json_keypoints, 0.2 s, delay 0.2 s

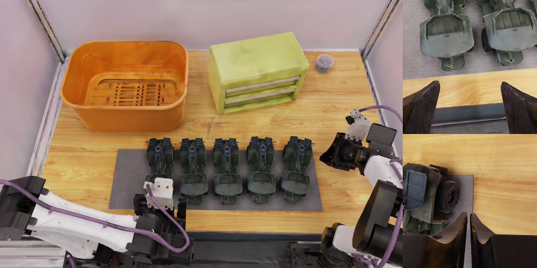R 280 -336 56, 64 30 -71, 0 -92 -39, 3. L 107 130 102, 86 -9 -51, -10 -99 0, 74. Camera -183 21 969, 51 2 -86, 1 -100 -1
{"right": {"points": [203.0, -371.7, 141.2, 279.9, -325.3, 60.8, 280.0, -346.1, 52.1]}, "left": {"points": [3.9, 140.5, 163.0, 101.7, 83.3, 101.7, 111.3, 176.7, 101.8]}}

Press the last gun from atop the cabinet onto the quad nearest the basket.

{"right": {"points": [208.4, -364.2, 126.8, 286.2, -313.7, 49.9, 287.2, -333.9, 40.8]}, "left": {"points": [3.8, 140.5, 162.9, 101.6, 82.8, 101.7, 111.4, 177.2, 101.8]}}
